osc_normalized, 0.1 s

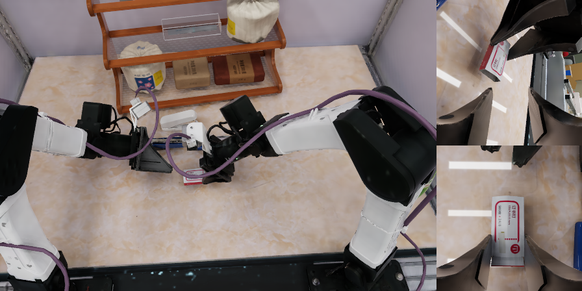R 261 5 46, -1 79 -61, 100 1 -1, 38. L 269 91 78, -2 -97 -23, -52 -18 83, 44. Camera -128 -8 745, 56 -3 -83, -6 -100 0

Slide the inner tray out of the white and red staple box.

[0.000, 0.000, -0.007, -0.001, -0.007, 0.000, 0.24, -0.005, 0.004, -0.011, 0.030, -0.172, -0.050, -0.01]
